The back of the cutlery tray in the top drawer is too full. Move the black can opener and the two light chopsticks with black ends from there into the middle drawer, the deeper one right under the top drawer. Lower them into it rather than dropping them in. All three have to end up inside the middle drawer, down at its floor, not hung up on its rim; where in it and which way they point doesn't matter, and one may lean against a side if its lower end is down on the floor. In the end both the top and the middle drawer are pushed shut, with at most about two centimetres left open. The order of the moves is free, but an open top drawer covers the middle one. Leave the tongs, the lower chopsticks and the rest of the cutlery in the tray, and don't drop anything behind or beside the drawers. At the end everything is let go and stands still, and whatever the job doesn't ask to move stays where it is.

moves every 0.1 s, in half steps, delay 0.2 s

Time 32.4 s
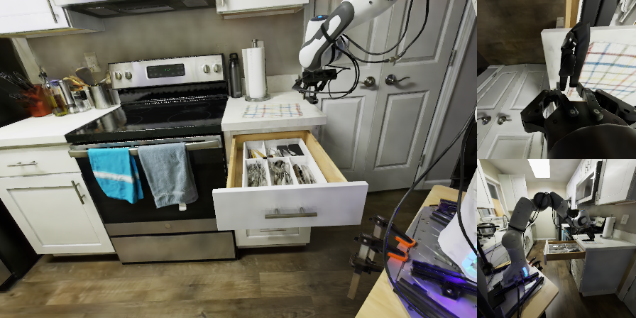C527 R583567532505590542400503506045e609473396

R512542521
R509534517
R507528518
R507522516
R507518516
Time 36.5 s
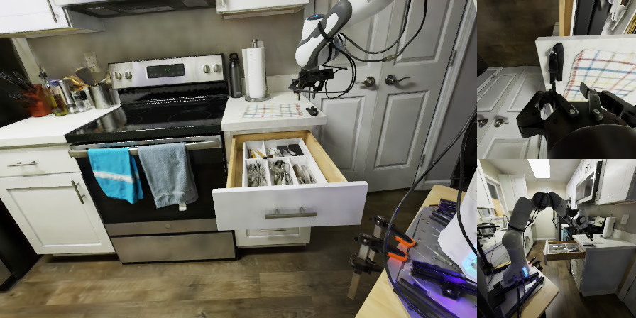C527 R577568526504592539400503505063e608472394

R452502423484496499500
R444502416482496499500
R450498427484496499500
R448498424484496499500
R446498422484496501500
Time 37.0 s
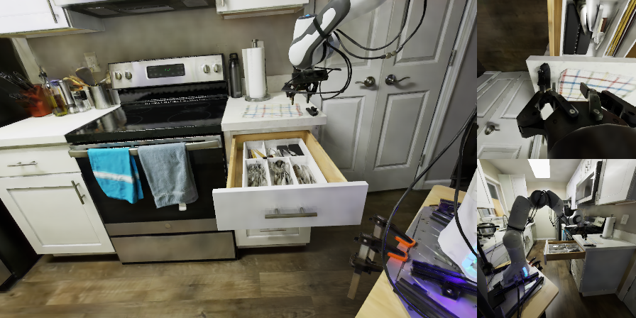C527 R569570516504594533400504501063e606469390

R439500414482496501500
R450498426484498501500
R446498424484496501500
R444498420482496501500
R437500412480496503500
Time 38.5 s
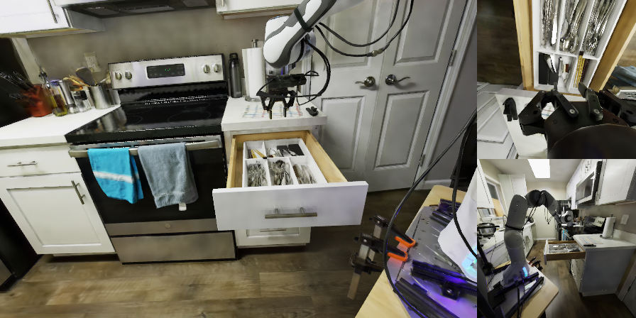C527 R538575482501599512401503488055e600466382

R455556455486498501488
R457564459486498501489
R459564463486500503500
R460556473488500503491
R464546481490500505490
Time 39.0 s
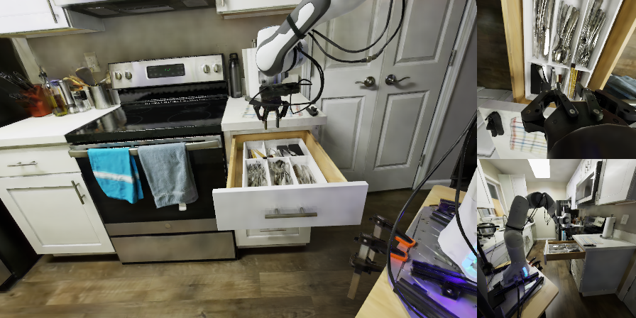C527 R532582474502600507401503486043e598468383

R467536488492500505492
R467530492494502504500
R469524494494502504500
R469520494496502504500
R470520496496502504500
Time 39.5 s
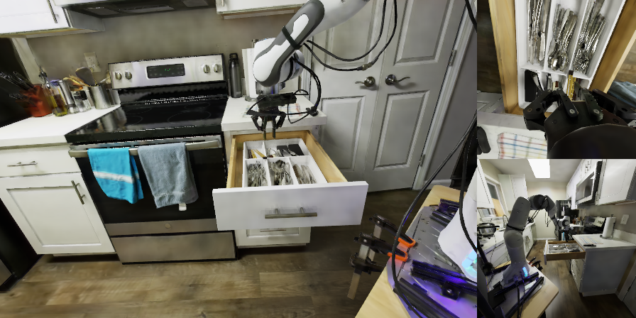C527 R529591469502600502401502484034e595471385

R470520496494502504500
R472520496494502504500
R472514498494502504500
R474508500
R474504502
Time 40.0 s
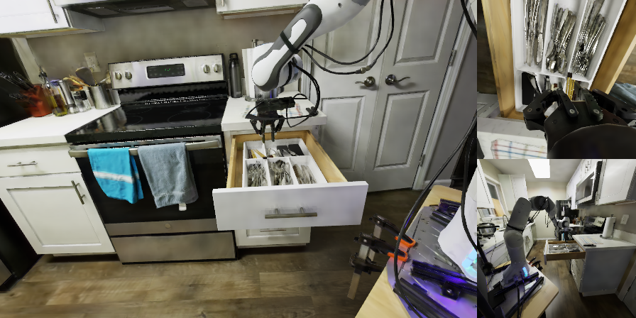C527 R527594468502600502401502484034e594472386

R476502502
R476502502
R476502502
R480504501
R488504501
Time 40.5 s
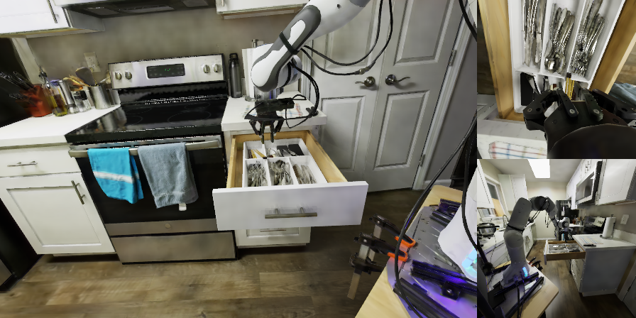C527 R526595468501600501401501485034e594473387

R494502500
hold
R504498498
R506496498
R506496498
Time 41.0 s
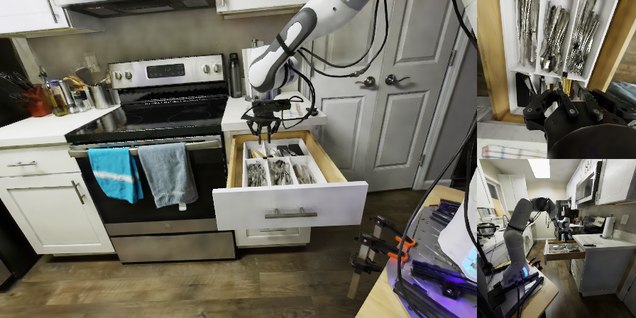C527 R523595469499600500401499486034e592474388

R504496498
R504498498
R504498498
R504498498
R504498498
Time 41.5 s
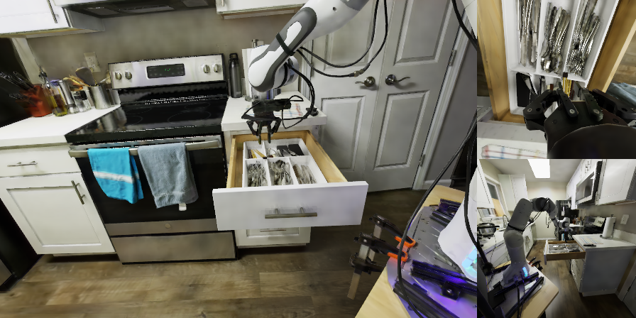C527 R524595468500600499401500485034e592474388

R504522494
R501546490502498500500
R501566488
R497580490
R496576496
R496568500
R498552504
R498542506
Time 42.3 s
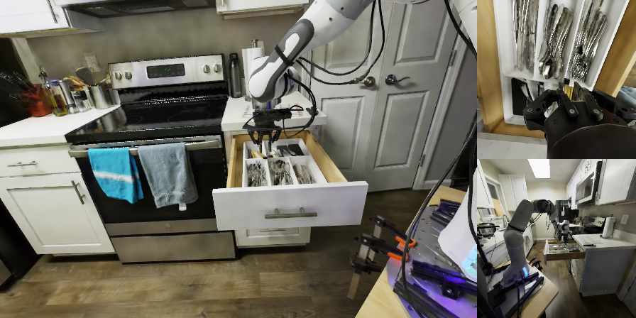C527 R524605466501600498401500484034e590477390

R499528508
R499518508
R499512508506498500500
R499508508506498500500
R499508508506498500500
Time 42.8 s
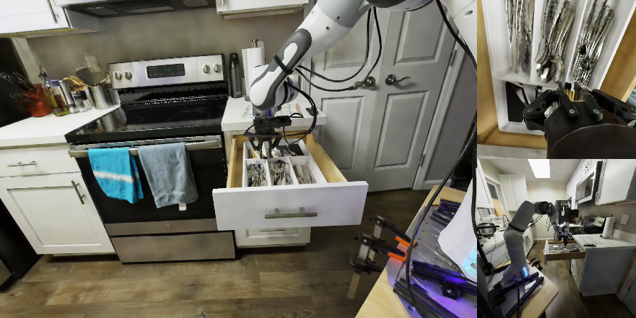C527 R524610465500600497401500484034e589480392

R499508508
R500508506504498500466
R502506504502500500466
R504502502502500500469
R504498500500500500479
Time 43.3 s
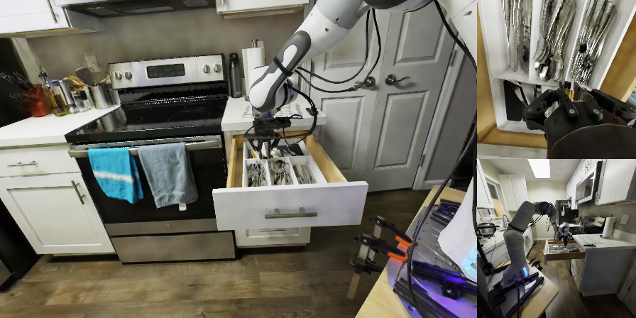C527 R523611466500600499401500483027e589480392

R502498498500500500487
R502498498500500500488
R502498498500500500488
R502498498
R502498498
R502498498
R502496498
R502480496
R502462494
R501446492
R501434488
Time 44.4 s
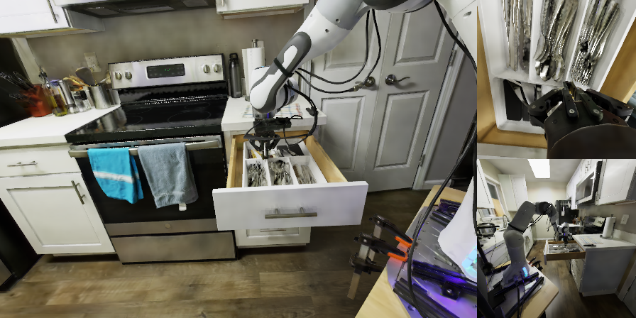C527 R524612467500600500401500483013e588481392

R505446486
R505464486
R505480484
R503492486
R503496488496502496490
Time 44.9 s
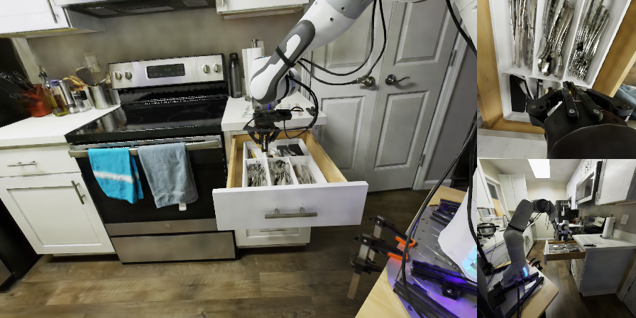C527 R523603467499600502402499483013e591476389

R501494488
R499492490
R498492494
R496494498
R496498500
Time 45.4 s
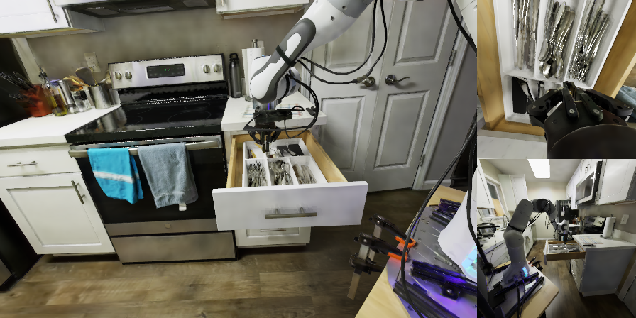C527 R524603466500600501401501483013e591476389

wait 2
R498502502
R498502504
R498502504
R498502504
R498502504
R498502502
hold
R498498474506504502490
R496492444514508503490
R498490442516506503490
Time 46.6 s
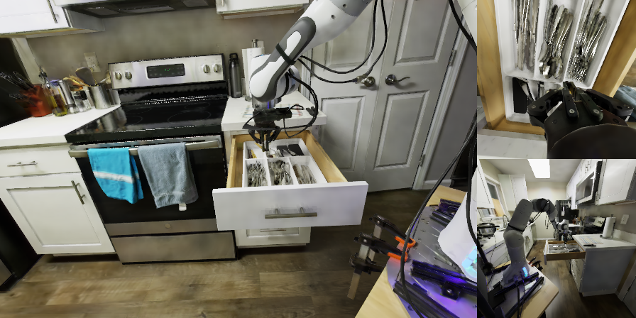C527 R524602465501600500401501484013e591475388

R504482421522508502490
R514472413524510502490
R520470414524510504490
R518438412526510504490
R516406419527510506490
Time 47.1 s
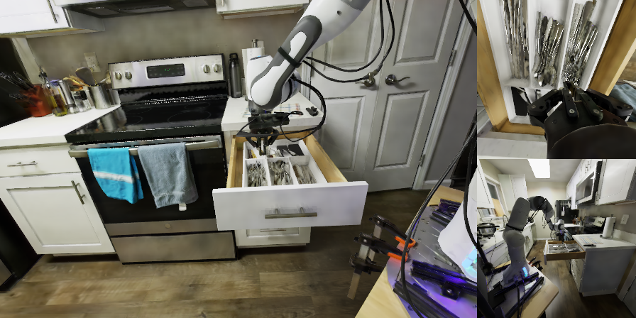C527 R520602457501600508401502488013e590472382

R514368441523508506490
R511344461517506507490
R517344507512504505490
R519356545510504501490
R519406573506502500490
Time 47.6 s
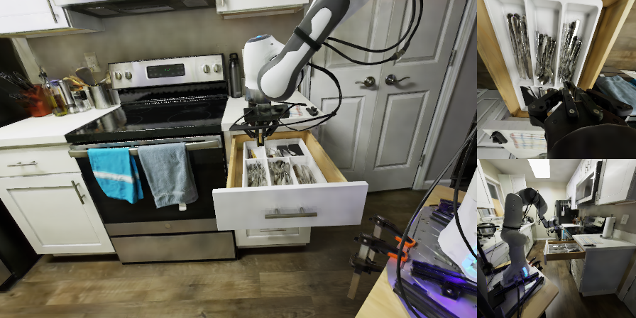C527 R518584445499597522400500494013e596461368

R513452591
R507488600
R500508578
R494518581
R488518583
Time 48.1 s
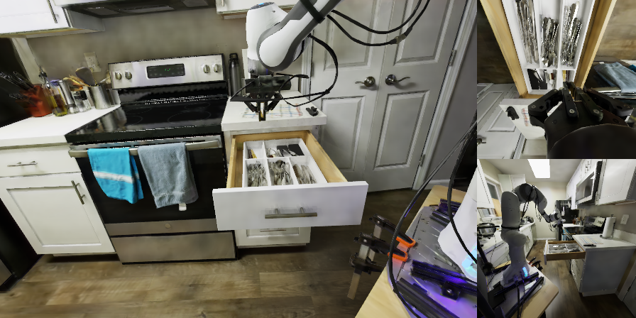C527 R521567456500596527400500497013e602458365

R489514595
R490510579
R490510583
R488510587
R489510597
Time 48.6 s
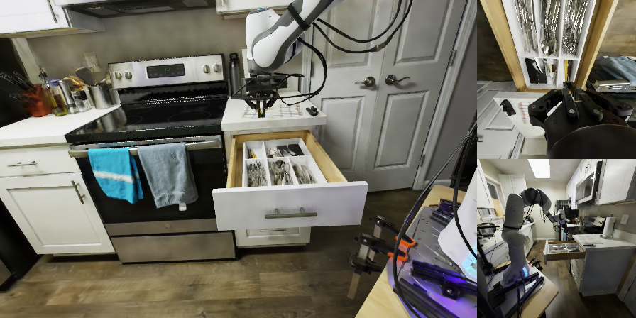C527 R521568471500596527400501498013e597463372

R490510581
R490514585
R489518589
R487520593
R488518575
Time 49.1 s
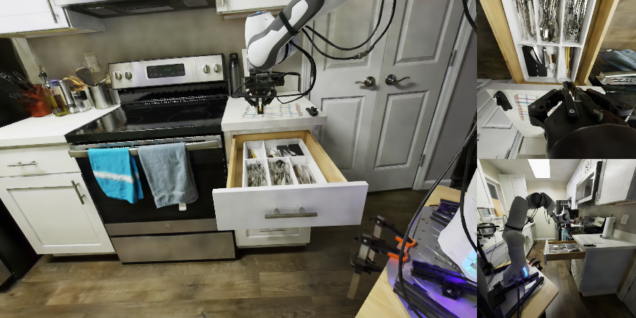C527 R521569487501596527400501498013e593469381

R488534555
R487544535
R488548523
R489540519
R491534517498496504490
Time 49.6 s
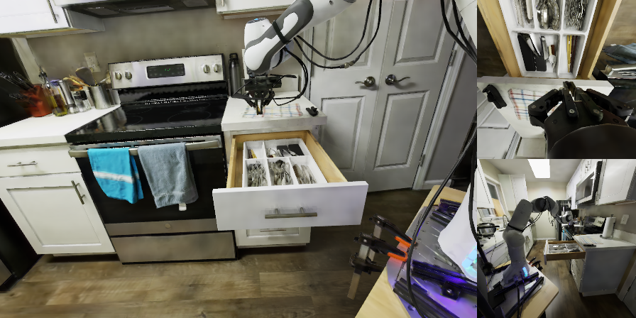C527 R521572497501596527400502498013e590476388

R491526515500496506490
R493524513500496506490
R493524511500496506490
R493524511500496506490
R493526511502496506490
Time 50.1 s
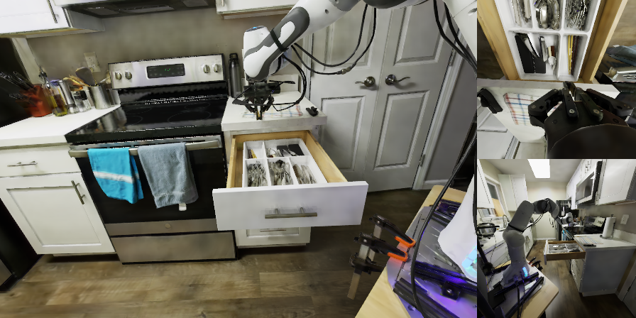C527 R521578497502597525400503498013e588479390

R493524511502496506490
R495518508502496506490
R495512508500496506490
R496508506500496506490
R496506506500496506490
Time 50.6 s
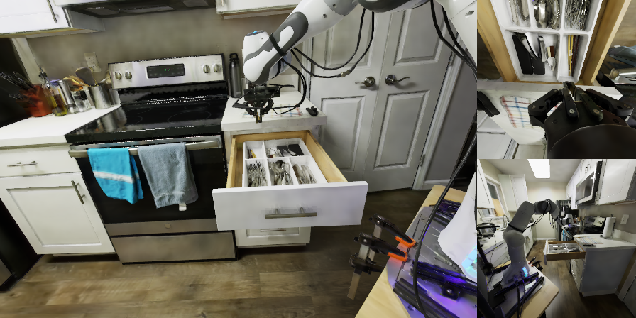C527 R520581498502597525400503497013e587480391

R497506508500496506490
R498506506
R500506504500498502522
R502504500500498502522
R500502498500500500522
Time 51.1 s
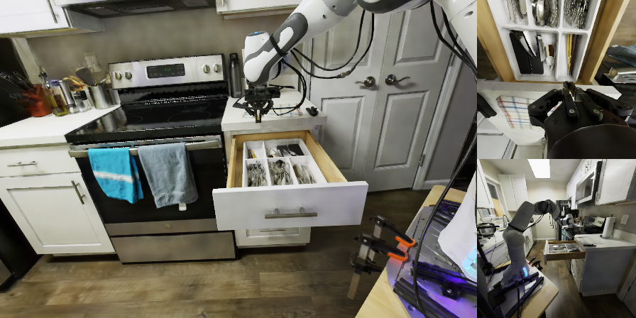C527 R520582499500597525400500497013e587481391

R500500496500500500513
R502498496
R502498496
R502498496
hold
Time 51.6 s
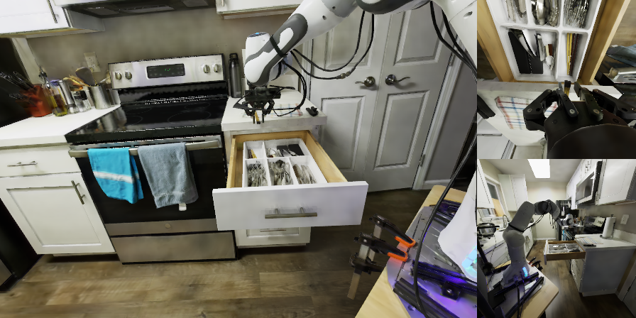C527 R520582499499597526400500496035e587481391

hold
R500498498
R500496498
R500496498
R500496498
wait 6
R501470490
R502440480
R517434457504492494500
R535438433505486488500
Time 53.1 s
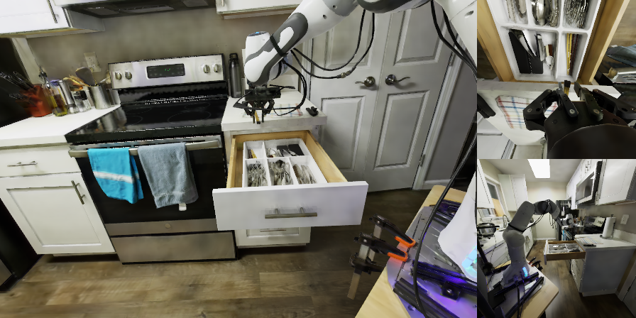C527 R519581499499597526400500496035e588480390

R546456422507482483500
R556478412508478479500
R557492407510474479500
R557502407512472479500
R543502431511478485500
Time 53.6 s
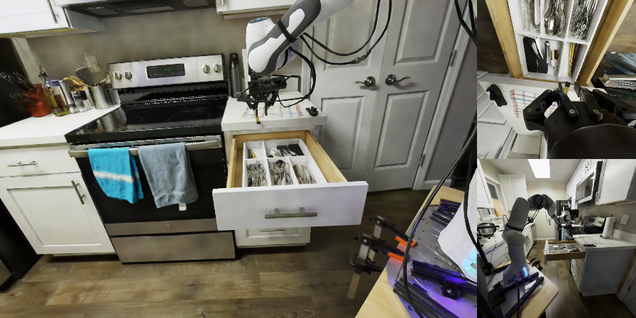C527 R524572488502596529401506488035e592470381

R537502427511480487495
R531500426513478485495
R530500416515476483500
R519498432511482487500
R517496429511482489500
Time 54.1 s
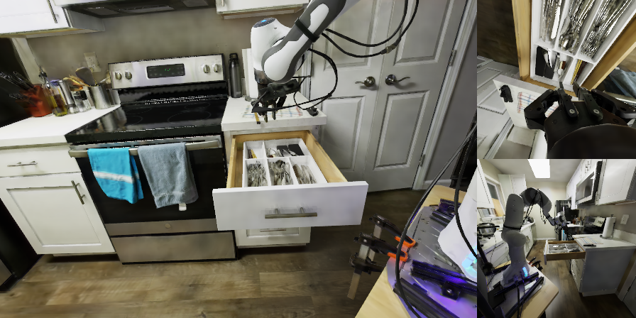C527 R531573474508593535405518474030e598462372

R515494429513480487500
R516496421515476485500
R511496437511480489500
R509496433511480489492
R511494433513478489492
